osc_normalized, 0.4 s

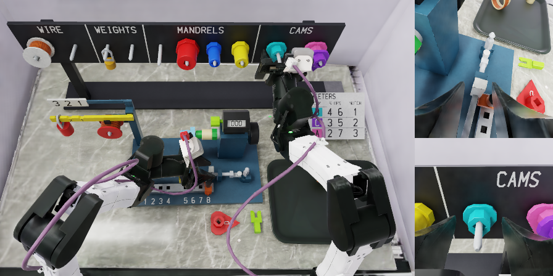R 560 -207 294, 97 1 25, 1 -100 0, 70. L 320 -31 96, 19 -96 -22, -96 -23 16, 42. Camera -24 5 951, 46 -3 -89, -2 -100 3

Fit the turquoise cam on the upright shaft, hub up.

[0.000, 0.000, 0.000, 0.000, 0.000, 0.000, -0.64, 0.005, -0.001, 0.002, -0.002, -0.008, 0.001, 0.01]
